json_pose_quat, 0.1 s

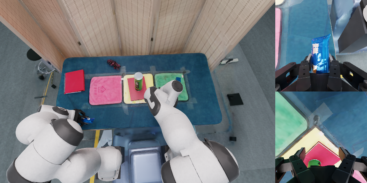R 400 -107 159, 16 22 -96, -77 64 1, 72. L 253 423 100, 0 -51 -86, -100 5 -3, 33. Camera 39 36 1120, 40 0 -92, -2 -100 0
{"right": {"position": [0.400, -0.107, 0.159], "rotation": [0.122, -0.422, 0.896, 0.065], "gripper": 0.072}, "left": {"position": [0.253, 0.423, 0.100], "rotation": [0.184, 0.662, -0.701, 0.193], "gripper": 0.033}}

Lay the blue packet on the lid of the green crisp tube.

{"left": {"position": [0.248, 0.419, 0.108], "rotation": [0.199, 0.662, -0.697, 0.191]}}
